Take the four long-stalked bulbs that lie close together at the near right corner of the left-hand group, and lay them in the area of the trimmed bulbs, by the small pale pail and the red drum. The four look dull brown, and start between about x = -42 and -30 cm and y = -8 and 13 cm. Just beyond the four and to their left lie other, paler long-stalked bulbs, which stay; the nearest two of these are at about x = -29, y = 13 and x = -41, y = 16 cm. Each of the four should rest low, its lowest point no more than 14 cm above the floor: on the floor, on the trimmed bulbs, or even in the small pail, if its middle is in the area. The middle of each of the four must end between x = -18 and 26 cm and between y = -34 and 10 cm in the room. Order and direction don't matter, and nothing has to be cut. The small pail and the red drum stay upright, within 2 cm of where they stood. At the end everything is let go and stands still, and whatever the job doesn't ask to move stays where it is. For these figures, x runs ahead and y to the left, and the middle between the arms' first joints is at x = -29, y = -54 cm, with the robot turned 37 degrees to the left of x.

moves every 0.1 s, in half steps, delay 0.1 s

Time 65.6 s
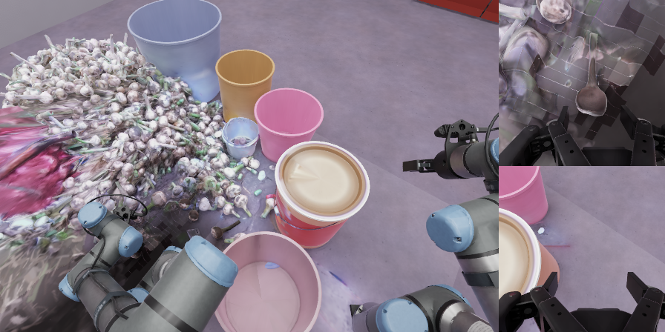C555 R620663366502587550600499499087 L380755333499600501599501484068

L502534501
L502534501
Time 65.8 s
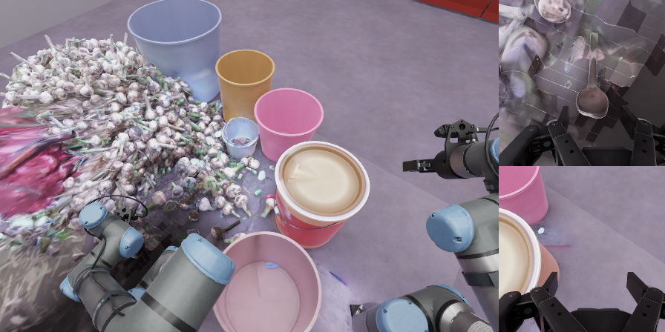C555 R620663366502587550600499499087 L380759333499600501599501483068

L503534499
L501534498
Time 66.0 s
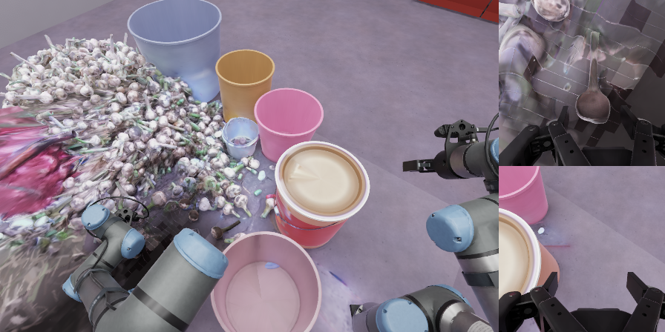C555 R620663366502587550600499499087 L380761333499600500599501483068

L501532498
L501532498
